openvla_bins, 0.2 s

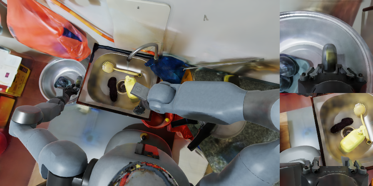R -13 55 872, -29 14 95, 43 -86 26, 54. L -457 -62 1348, 17 -47 86, 97 22 -7, 30. Camera 1061, 0 -22 -98

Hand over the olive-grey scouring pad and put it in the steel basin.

128 128 128 128 128 128 137 125 134 133 128 126 124 60
